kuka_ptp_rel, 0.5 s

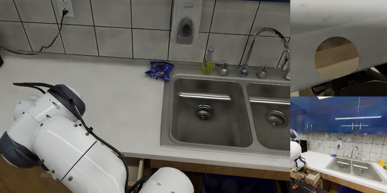R joints 62 63 -20 -109 -90 169 -24, 420 322 44, 49 -16 -86, -25 -97 4, 86. Camera -197 -7 1177, 69 7 -72, 9 -100 0

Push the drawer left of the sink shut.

PTP_REL {A1 -3.89, A2 -10.59, A3 4.19, A4 -9.64, A5 12.09, A6 1.01, A7 -18.98}
GRIP(84.9)
